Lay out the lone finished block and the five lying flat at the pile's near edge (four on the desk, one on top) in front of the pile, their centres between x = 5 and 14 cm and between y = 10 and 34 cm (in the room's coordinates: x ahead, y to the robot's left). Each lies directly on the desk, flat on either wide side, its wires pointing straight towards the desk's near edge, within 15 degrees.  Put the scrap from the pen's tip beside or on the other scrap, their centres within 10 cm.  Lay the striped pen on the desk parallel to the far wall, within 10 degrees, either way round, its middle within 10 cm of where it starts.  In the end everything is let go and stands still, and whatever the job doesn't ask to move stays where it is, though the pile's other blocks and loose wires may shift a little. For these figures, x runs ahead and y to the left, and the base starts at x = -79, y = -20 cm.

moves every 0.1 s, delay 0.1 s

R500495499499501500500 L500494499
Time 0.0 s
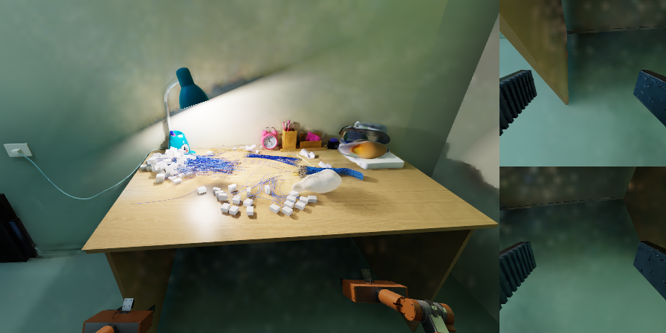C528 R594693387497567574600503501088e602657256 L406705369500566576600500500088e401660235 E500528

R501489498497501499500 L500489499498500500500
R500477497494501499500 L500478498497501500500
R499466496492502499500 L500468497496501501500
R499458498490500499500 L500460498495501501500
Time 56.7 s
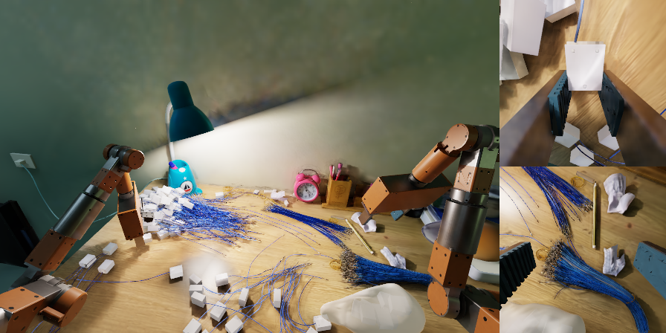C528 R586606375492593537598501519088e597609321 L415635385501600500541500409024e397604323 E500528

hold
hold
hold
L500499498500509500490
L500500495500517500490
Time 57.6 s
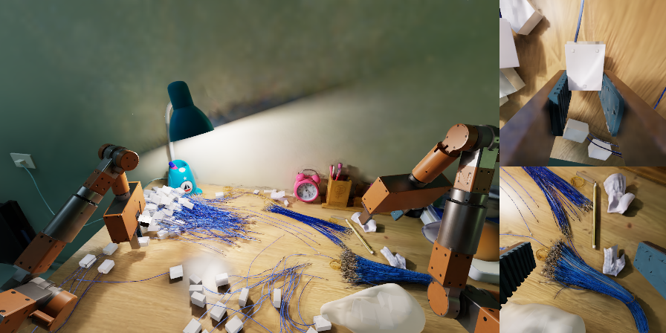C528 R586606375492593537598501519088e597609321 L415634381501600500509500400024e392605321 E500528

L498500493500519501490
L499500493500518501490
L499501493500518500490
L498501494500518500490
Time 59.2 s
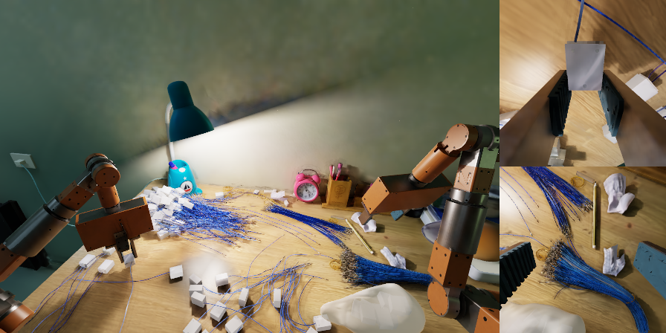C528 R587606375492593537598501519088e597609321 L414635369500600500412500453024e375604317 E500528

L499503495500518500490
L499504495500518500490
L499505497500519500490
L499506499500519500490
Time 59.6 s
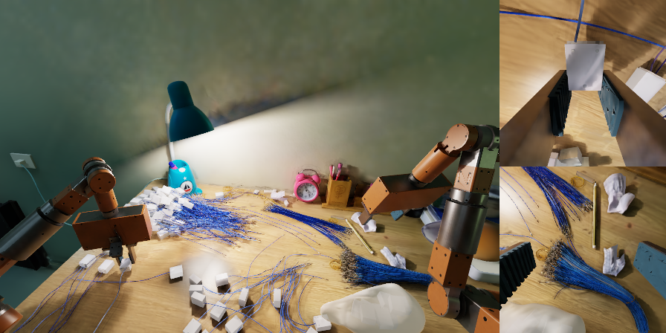C528 R587606375492593537598501519088e597609321 L414636366500600500402500481024e371603315 E500528

L499506499500518500490
L499506500500518500490
L500505500500511500490
L500505499500504501490
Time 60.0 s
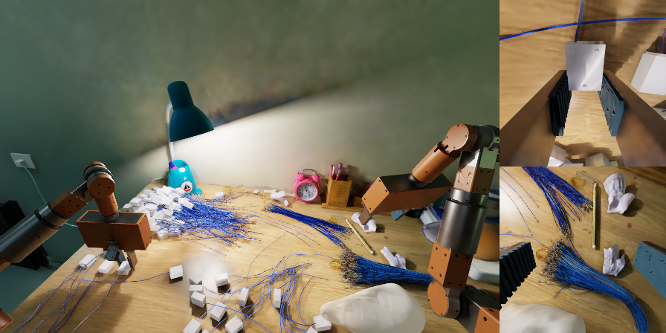C528 R587606375492593537598501519088e597609321 L414638366501600501400501507024e369602315 E500528

L500505500
L499505500
L500502500500500500516
L500501500500500500516
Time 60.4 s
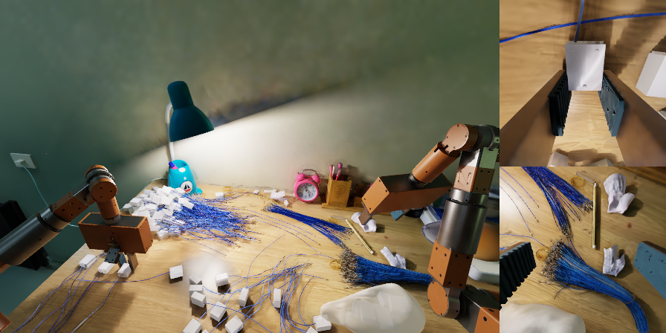C528 R587606375492593537598501519088e597609321 L414641366500600500401500511027e369603314 E500528

L500500500500500500510
hold
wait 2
L500495500
L500490500
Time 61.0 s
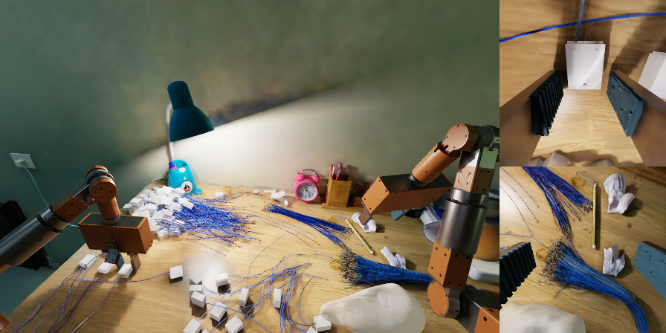C528 R587606375492593537598501519088e597609321 L414641366500600501401500511039e369603314 E500528

L501484503500498499500
L502479505500495499500
L503483507500492500500
L504489508500490500500
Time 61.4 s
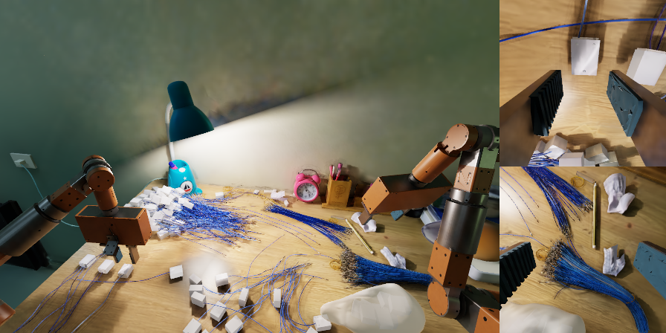C528 R587606375492593537598501519088e597609321 L415634367500600500400500505039e370600316 E500528

L503494504501494500500
L501498501
hold
hold
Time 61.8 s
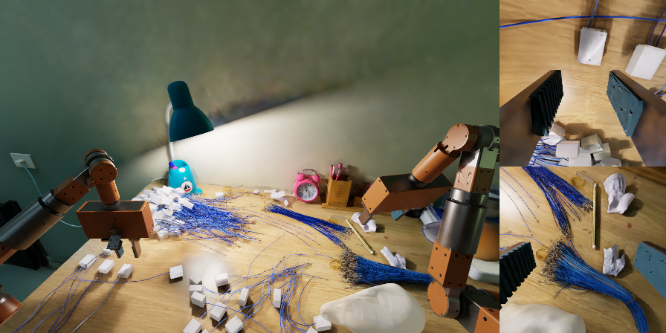C528 R587606375492593537598501519088e597609321 L416632369500600501400500498039e372598318 E500528

hold
L502500504499498500461
L505500509498496500461
L506499511499495500471
L506499511499495500483
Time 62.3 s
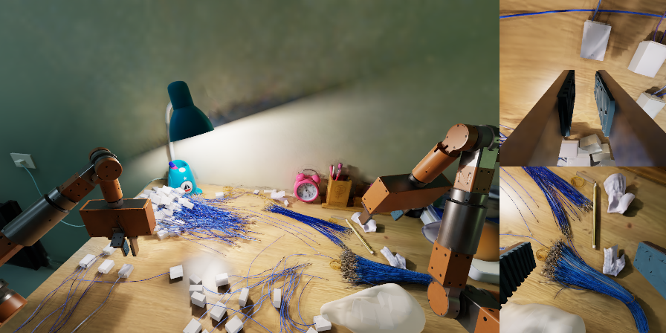C528 R587606375492593537598501519088e597609321 L416632371500600499400500494010e374597320 E500528

L506499511499495500500
L507498512499495500500
L507498512499495500500
L507499511499495500500
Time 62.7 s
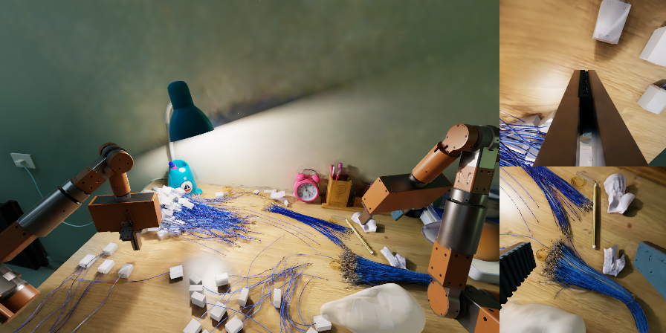C528 R587606375492593537598501519088e597609321 L419632376500600497401500486000e379595322 E500528

L506499511498495499500
L506499512499495499500
L507499511499495500500
L507499511499495500500e518497506
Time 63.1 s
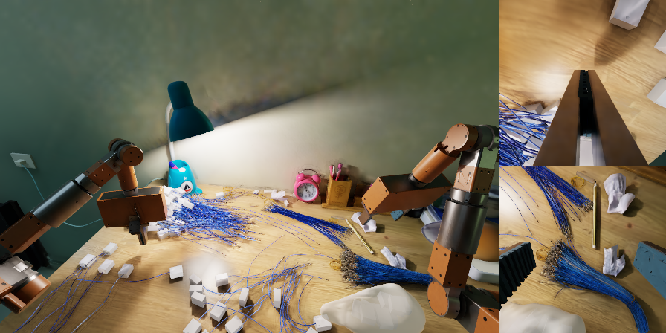C528 R586606375492593537598501519088e597609321 L421632380501600496402500480000e383592325 E500528

L506499512499495500500e518497506
L507499511498495499500
L507498511499495499500
L507498511499496500500
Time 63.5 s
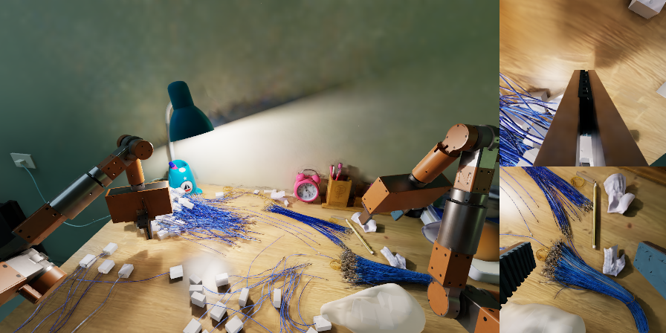C528 R586606375492593537598501519088e597609321 L424631386502600493404500471000e390590328 E500528

L506499511499496500500
L506499511499495500500
L506499510498495499500
L506498509499495499500e517494504
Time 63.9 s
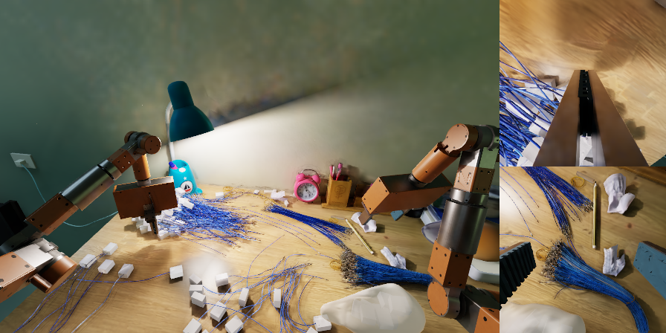C528 R586606375492593537598501519088e597609321 L427631391503600492407500464000e395585330 E500528

L505498508499495500500e516496503
L506500507499495499500
L505499507499495499500
L504499506499495500500
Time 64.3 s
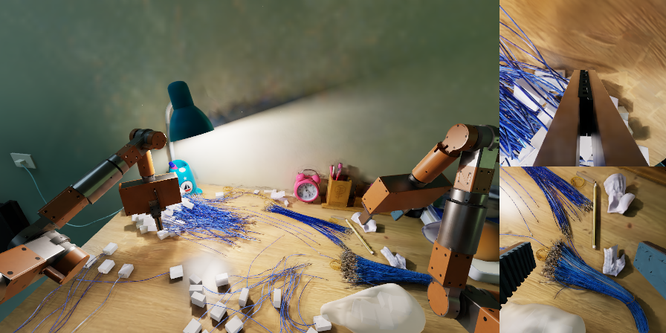C528 R586606375492593537598501519088e597609321 L429631394505599490410500457000e401582332 E500528

L503499506499495500500
L502499505499495499500
L502499505499495499500
L502499505499495499500e512492502
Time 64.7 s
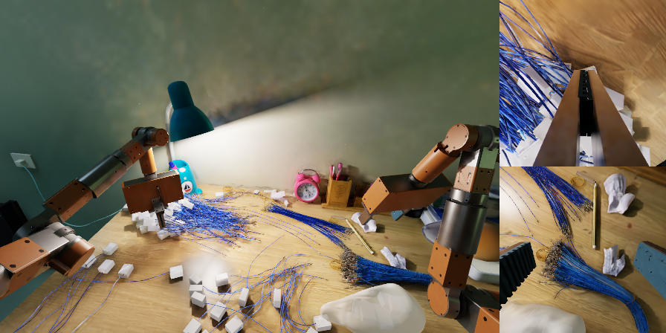C528 R586606375492593537598501519088e597609321 L430631397506599489413500450000e404578333 E500528

L501499504499495499500e511493501
L501500504499495500500
L500500504499495500500
L500499503499495499500
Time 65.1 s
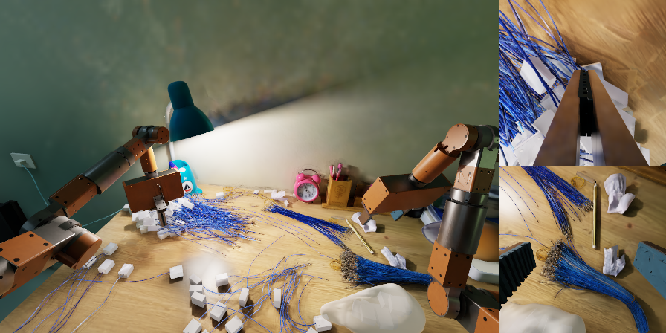C528 R586606375492593537598501519088e597609321 L430631399508599488418500443000e407575333 E500528

L500500502499495499500
L500501502499495499500
L500502502499495499500
L500502502499495499500
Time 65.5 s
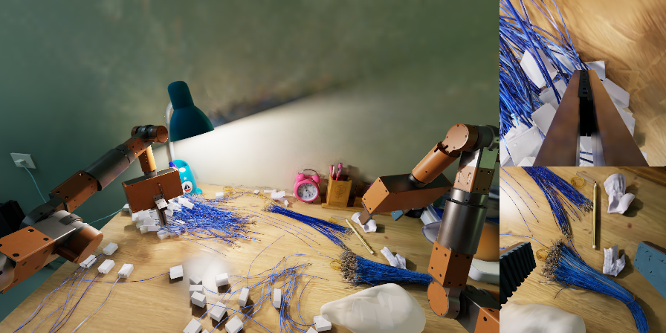C528 R586606375492593537598501519088e597609321 L429631400510599488422500437000e408573334 E500528

L500503501499495499500
L500503500499495499500
L500503500499495499500e504498500
L500503500499495500500e504498500
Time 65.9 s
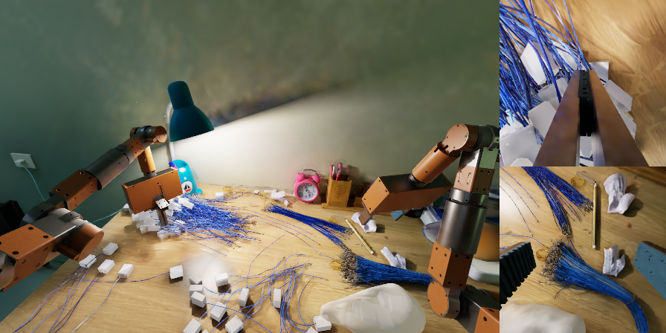C528 R586606375492593537598501519088e597609321 L430632401512598487427500431000e409572334 E500528

L501503500499497500500
L500503500
hold
hold
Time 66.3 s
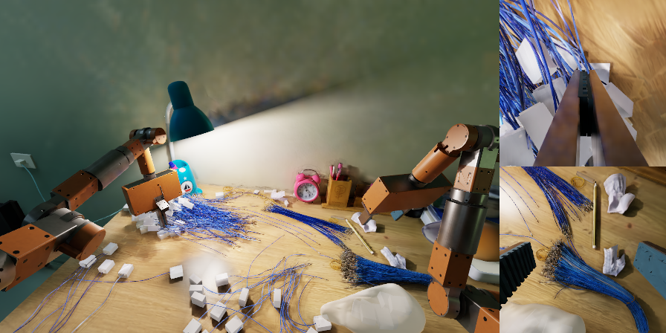C528 R586606375492593537598501519088e597609321 L430634401513598487430500428000e409572334 E500528

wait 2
L501505501500499499500
L501509501
L500510500
L501509500
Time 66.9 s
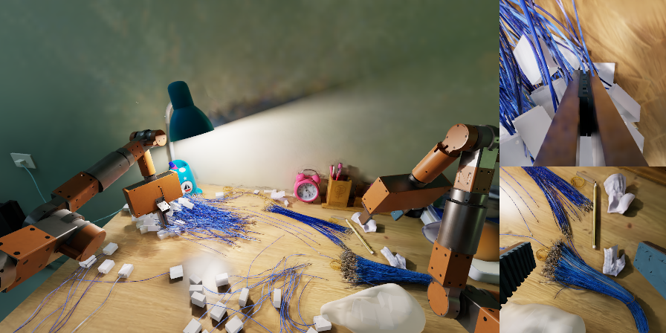C528 R586606375492593537598501519088e597609321 L430636401514598487431500428000e409573334 E500528

L500507500
L500506500
L501503498
L501501497
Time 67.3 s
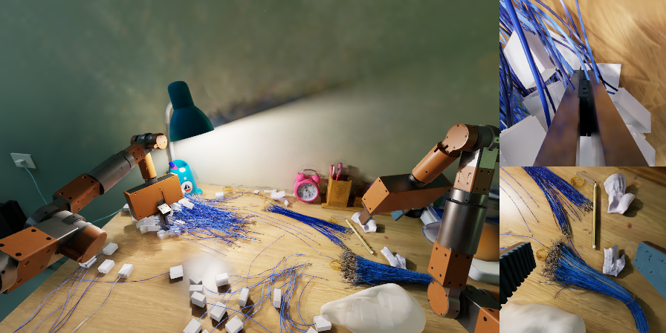C528 R586606375492593537598501519088e597609321 L430638401515598487431501428000e410573334 E500528

L502501494
L503501491
L504502489
L504502488
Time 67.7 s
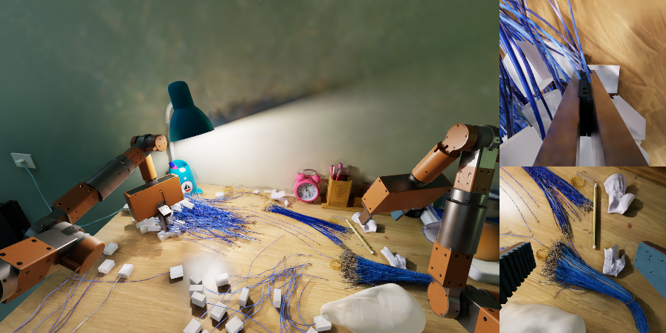C528 R586606375492593537598501519088e597609321 L431638400514598488431501428000e408579333 E500528

L503502493
L502502493
L503501491
L503502492
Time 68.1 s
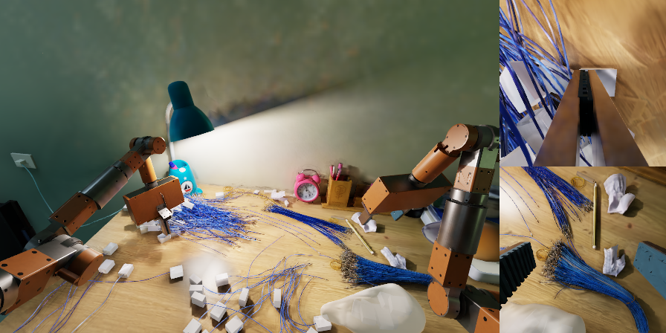C528 R586606375492593537598501519088e597609321 L433638396514598489431502428000e406586331 E500528

L502495495
L502488497e506499500
L500491500e506498501
L501496502
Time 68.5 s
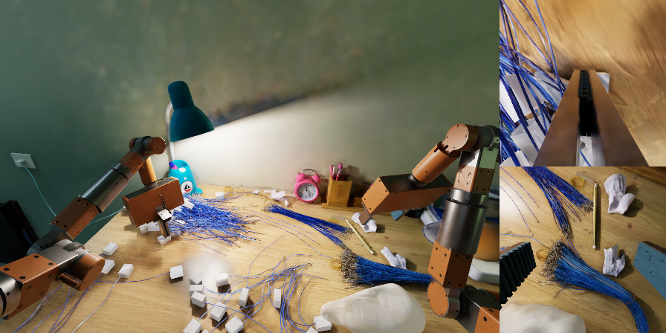C528 R586606375492593537598501519088e597609321 L433636393514598487431500428000e407588330 E500528

L500498502
L499498502
L499498502
L500498502
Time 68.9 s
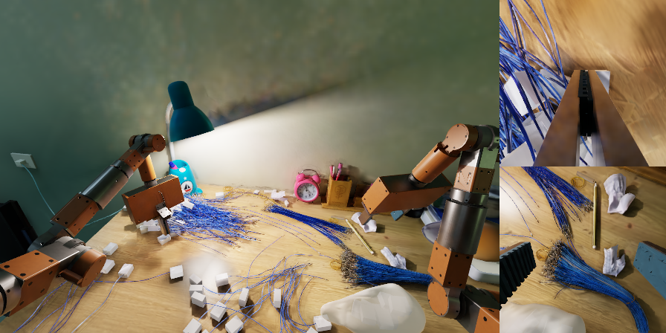C528 R586606375492593537598501519088e597609321 L433635394514598487431500428000e407586331 E500528

L500497502
L500497502
L499498502
L499498502
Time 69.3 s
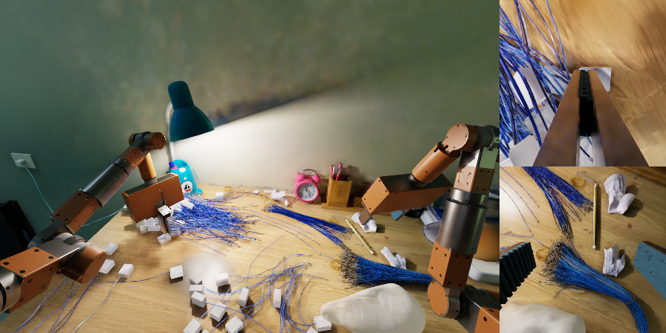C528 R586606375492593537598501519088e597609321 L433634395514598487431500427000e408585331 E500528

L500498502
L500498503
L500497503
L499497502
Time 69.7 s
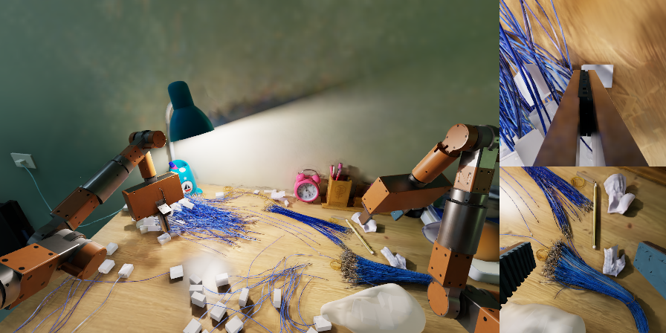C528 R586606375492593537598501519088e597609321 L433633396514598487431500427000e408583332 E500528

hold
hold
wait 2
L499500497500492501532
L499500494501483502532
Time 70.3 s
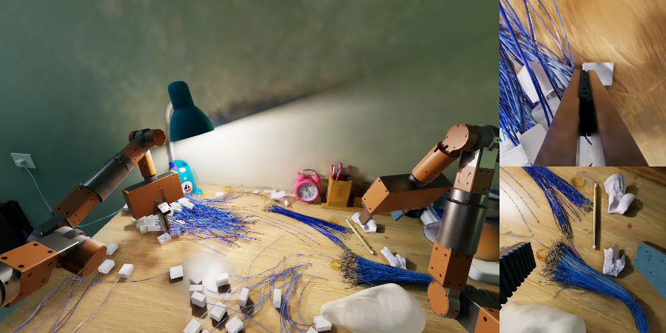C528 R586606375492593537598501519088e597609321 L433632396514598487433500426004e408583332 E500528

L500500494502482502524
L498501494501482502512
L498501494501482502500
L499501495501482502500
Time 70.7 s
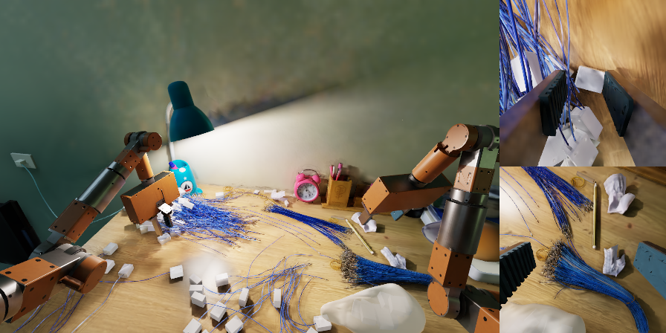C528 R586606375492593537598501519088e597609321 L432632393514599493456500410031e407591329 E500528

L500501495501482502500
L499500495501482502500
L499500496500482502500
L500500497500482502500
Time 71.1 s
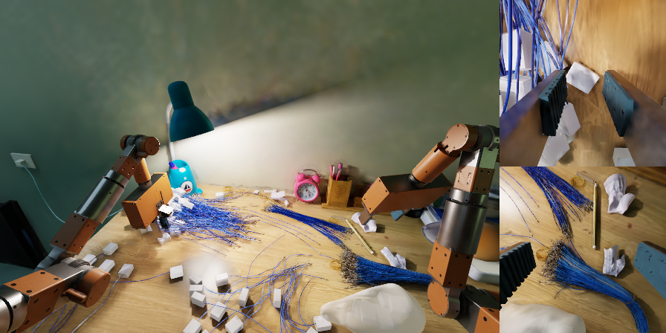C528 R586606375492593537598501519088e597609321 L431632391511599498483500401031e409598327 E500528

L500500497500482502500
L500500497500482502500
L501500499500483502500
L501501502500483502500
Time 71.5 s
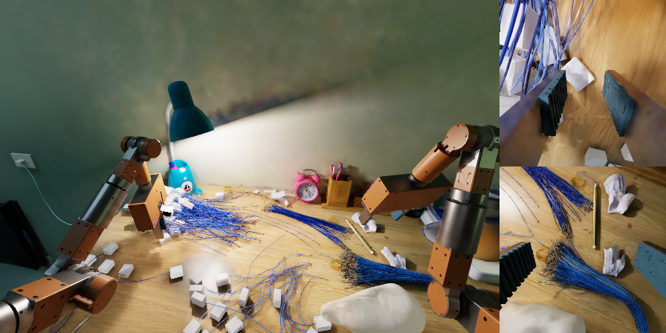C528 R586606375492593537598501519088e597609321 L431632390508600501511500401031e412601325 E500528

L501501503499482502500
L502501502499482502500
L502501502499482502500
L501502502499482502500
